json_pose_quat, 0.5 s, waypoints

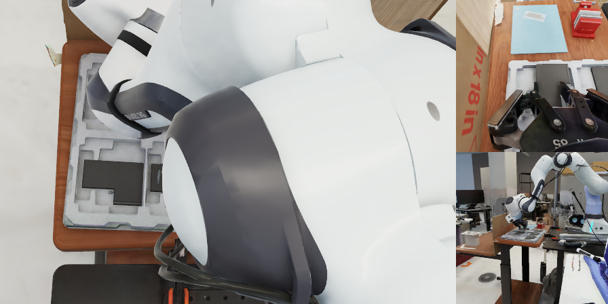R 578 5 32, -6 -66 -75, -100 9 0, 43. Camera 148 200 851, 38 -19 -91, -9 -98 16
{"arm": {"position": [0.578, 0.005, 0.032], "rotation": [0.264, 0.629, -0.691, 0.240], "gripper": 0.043}}

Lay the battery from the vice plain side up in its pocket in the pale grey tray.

{"arm": {"position": [0.582, 0.006, 0.029], "rotation": [0.263, 0.630, -0.690, 0.242], "gripper": 0.004}}
